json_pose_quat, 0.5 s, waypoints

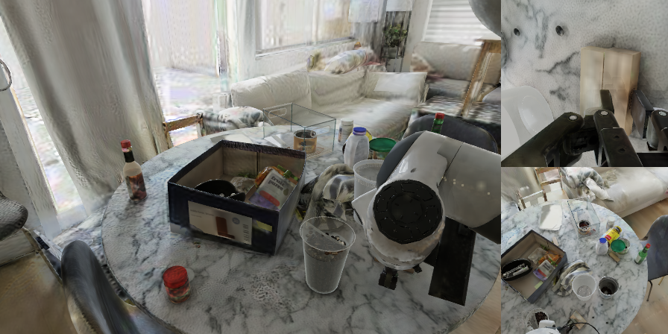R 330 7 24, 24 -61 -76, -27 71 -65, 22. Camera 120 519 491, 71 -53 -46, -62 -79 -3
{"arm": {"position": [0.330, 0.007, 0.024], "rotation": [0.067, -0.172, 0.922, -0.341], "gripper": 0.022}}

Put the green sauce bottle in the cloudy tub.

{"arm": {"position": [0.333, 0.010, 0.070], "rotation": [0.061, -0.171, 0.925, -0.335], "gripper": 0.050}}
